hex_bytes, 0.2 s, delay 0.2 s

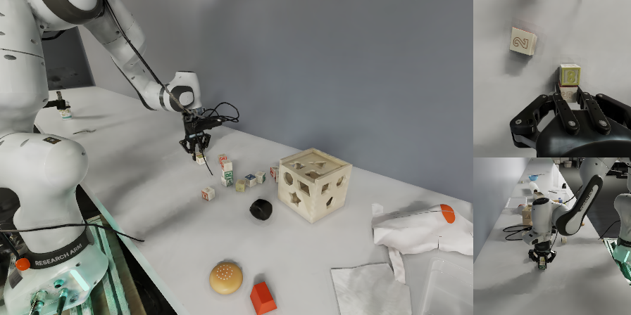R -183 443 887, 1 100 0, -80 0 -60, 30. Camera 460, -2 46 89, 100 4 0

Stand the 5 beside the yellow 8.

7FB8057DA80080080050B
